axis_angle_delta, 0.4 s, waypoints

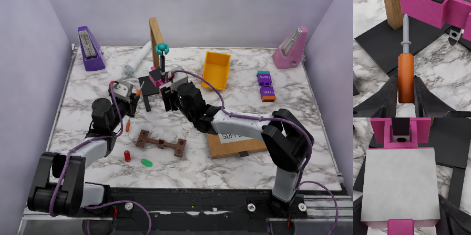R 384 75 145, 82 47 -32, 50 -86 2, 50. L 367 201 153, 89 -43 -11, -44 -90 0, 13. Camera -175 60 936, 50 -1 -87, 0 -100 1

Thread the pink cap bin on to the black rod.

right position: -0.1 -0.1 4.1; rotation: 0.73 -0.68 0.03 3.2; gripper: 3.8
left position: 0.1 0.0 0.1; rotation: 0.38 0.16 0.91 0.2; gripper: 0.1
